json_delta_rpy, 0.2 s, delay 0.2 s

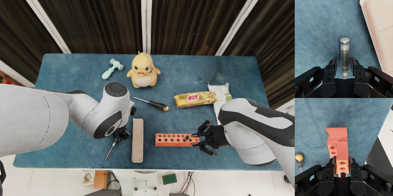R 331 -198 101, -3 57 -82, -100 -5 0, 22. L 344 133 26, -25 11 -96, -40 -92 0, 28. Camera 194 -9 831, 39 2 -92, 6 -100 0

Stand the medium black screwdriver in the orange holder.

{"right": {"grip": 0.00}, "left": {"position": {"x": 0.4, "y": 0.6, "z": -0.6}, "rotation": {"roll": 0.2, "pitch": 0.1, "yaw": 0.4}, "grip": 0.00}}
